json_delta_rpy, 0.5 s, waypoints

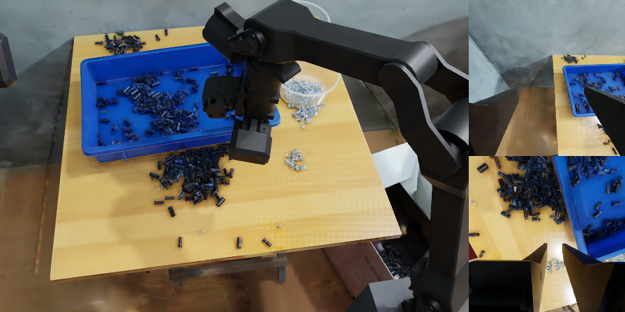R 327 -86 100, 9 7 -99, 95 -29 7, 19. L 351 309 296, 79 -1 -62, -1 -100 0, 85. Camera -118 15 696, 56 -9 -83, -15 -99 1

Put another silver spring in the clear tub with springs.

{"right": {"position": {"x": -114.2, "y": -23.9, "z": -38.0}, "rotation": {"roll": -4.2, "pitch": 5.0, "yaw": 46.7}}, "left": {"position": {"x": 0.0, "y": 0.1, "z": 0.1}}}
